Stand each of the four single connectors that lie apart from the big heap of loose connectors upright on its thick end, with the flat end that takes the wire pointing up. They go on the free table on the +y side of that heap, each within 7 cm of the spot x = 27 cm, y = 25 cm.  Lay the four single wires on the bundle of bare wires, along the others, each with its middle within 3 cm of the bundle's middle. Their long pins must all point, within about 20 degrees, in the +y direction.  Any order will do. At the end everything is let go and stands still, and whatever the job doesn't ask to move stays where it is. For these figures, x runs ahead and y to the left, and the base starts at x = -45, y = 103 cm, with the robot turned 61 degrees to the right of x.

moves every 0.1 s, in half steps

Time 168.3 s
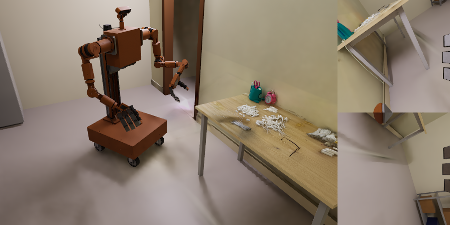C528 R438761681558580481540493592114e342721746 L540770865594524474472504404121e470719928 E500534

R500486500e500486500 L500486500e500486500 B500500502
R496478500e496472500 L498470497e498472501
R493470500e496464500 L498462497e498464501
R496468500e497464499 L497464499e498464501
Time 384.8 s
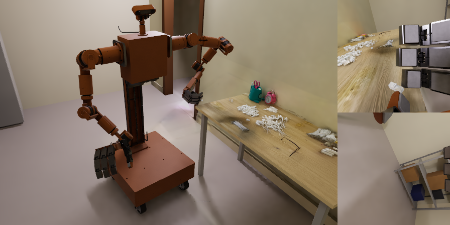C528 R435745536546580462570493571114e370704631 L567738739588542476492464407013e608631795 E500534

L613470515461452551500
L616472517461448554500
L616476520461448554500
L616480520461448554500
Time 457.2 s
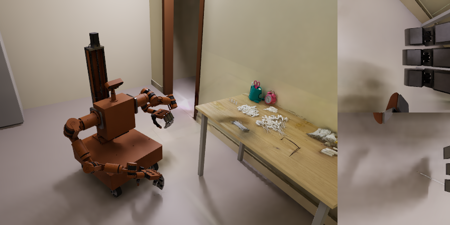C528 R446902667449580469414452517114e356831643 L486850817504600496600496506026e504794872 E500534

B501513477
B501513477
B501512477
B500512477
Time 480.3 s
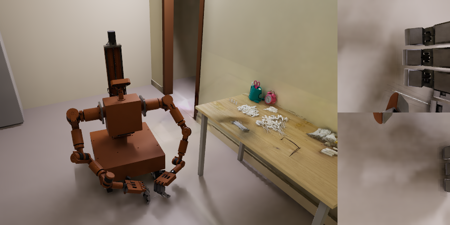C528 R419917654447585497426456552114e330833672 L484918663516599505513503401026e538818746 E500534

L466520500494500504500
L472522500
L481522499
L493520497
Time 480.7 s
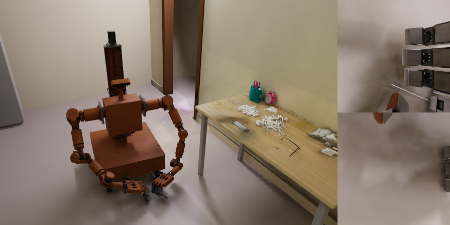C528 R419917654447585497426456552114e330833672 L479922663514599503513501401026e531823746 E500534

L498518495
L499510497
hold
hold
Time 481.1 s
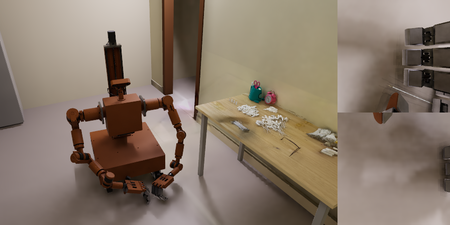C528 R419917654447585497426456552114e330833672 L479924662514599503513501401026e528825745 E500534

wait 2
L499504502
L498508506
L496510505
L497510501
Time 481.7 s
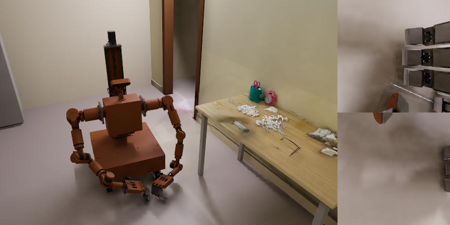C528 R419917654447585497426456552114e330833672 L479925663514599503513501401026e526826746 E500534

L497510501
L498508499
L500506500
hold
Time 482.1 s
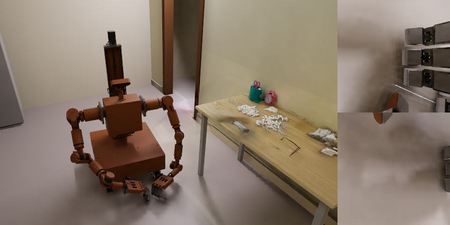C528 R419917654447585497426456552114e330833672 L479927663514599502513501401026e524827745 E500534

hold
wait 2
L503500499
hold
hold
